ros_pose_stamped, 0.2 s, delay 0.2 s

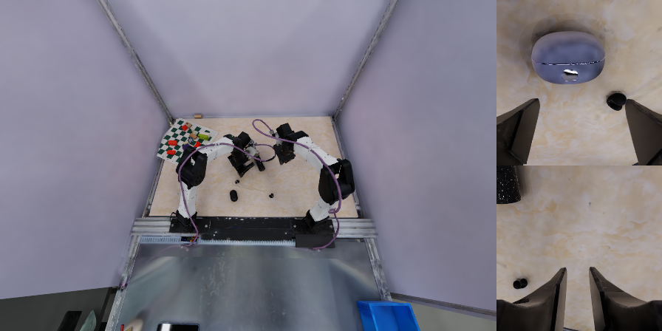R 318 -175 124, 29 13 -95, 39 -92 0, 23. L 312 73 44, 1 -16 -99, -84 -53 8, 86. Camera -186 -29 974, 49 4 -87, 1 -100 -4
right_pose: {position: {x: 0.3180, y: -0.1749, z: 0.1238}, orientation: {x: -0.967, y: -0.198, z: -0.157, w: 0.033}}
right_gripper: {position: 0.0232}
left_pose: {position: {x: 0.3118, y: 0.0727, z: 0.0445}, orientation: {x: 0.875, y: -0.478, z: 0.043, w: 0.069}}
left_gripper: {position: 0.0864}

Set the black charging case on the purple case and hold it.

right_pose: {position: {x: 0.3179, y: -0.1750, z: 0.1237}, orientation: {x: -0.967, y: -0.198, z: -0.157, w: 0.033}}
right_gripper: {position: 0.0221}
left_pose: {position: {x: 0.3268, y: 0.0642, z: 0.0668}, orientation: {x: 0.871, y: -0.479, z: 0.087, w: 0.071}}
left_gripper: {position: 0.0867}
